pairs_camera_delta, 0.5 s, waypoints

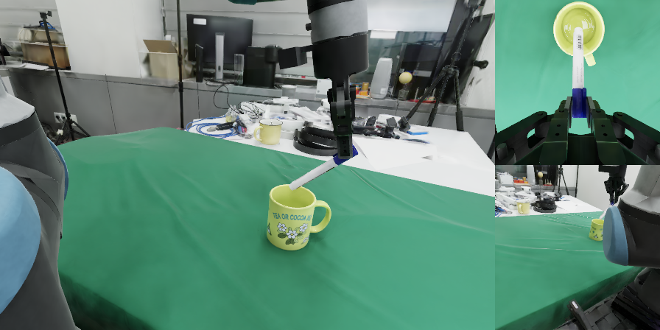R 156 -33 423, 18 92 33, 35 -38 86, 16. Camera 352, 4 -91 -42

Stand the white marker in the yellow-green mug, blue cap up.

position x=-20 y=+25 z=+20 rotation rx=-2.9 ry=+3.3 rz=-8.1 grip=-16
